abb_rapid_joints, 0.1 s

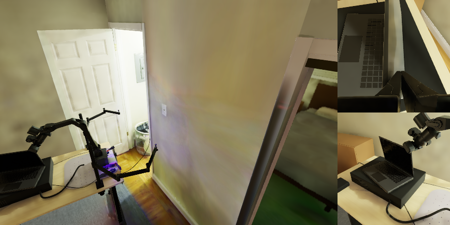R joints -1 100 92 -40 6 6, 476 -24 228, 67 -12 -73, -16 -99 1, 0. Camera -85 1446 1167, -37 -80 -47, -91 42 0
MoveAbsJ [-0.7,99.9,92.2,-40.0,6.1,6.1], vmax, fine, tool0;
g_MoveTo 0.0;

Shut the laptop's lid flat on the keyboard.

MoveAbsJ [1.5,100.2,91.7,-39.2,7.3,8.0], vmax, fine, tool0;
